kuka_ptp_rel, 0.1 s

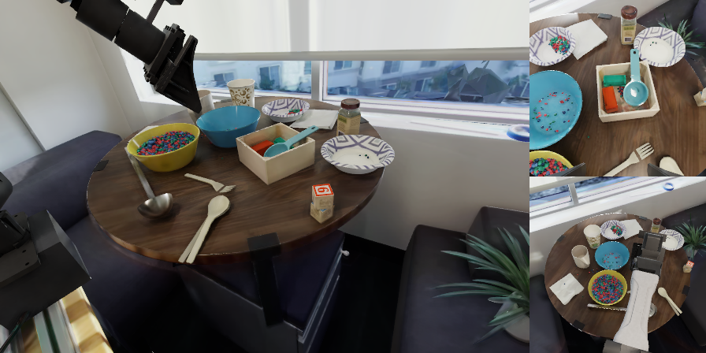R joints -22 85 76 -36 -3 -1, 364 -141 183, 66 -22 -71, -33 -94 -1, 67. Camera 137 -587 335, 54 62 -58, 70 -70 -10

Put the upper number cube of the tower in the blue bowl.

PTP_REL {A1 -2.61, A2 4.15, A3 3.06, A4 -0.01, A5 0.44, A6 0.08}
GRIP(60.3)
